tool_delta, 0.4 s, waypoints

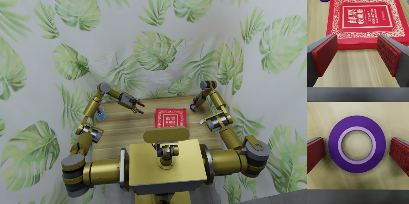R 336 1302 843, -24 97 6, 28 1 96, 81. L -111 1096 699, 74 67 -8, -11 0 -99, 53. Camera 1306, -2 82 57, 100 3 0

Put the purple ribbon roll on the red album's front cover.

R502501496500500500502 L500500500500500500502
